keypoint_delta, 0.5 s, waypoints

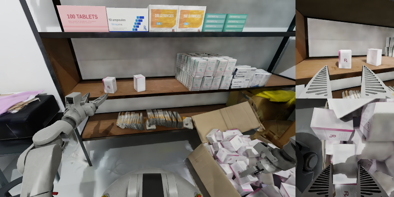R 591 731 388, -19 97 17, 97 16 18, 75. L -292 324 610, 11 1 99, 99 -2 -11, 99. Base. Camera 387, 0 49 87, 100 0 0

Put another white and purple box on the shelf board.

R499508503510502501490499497 L500500500504500500495500500 B500500500
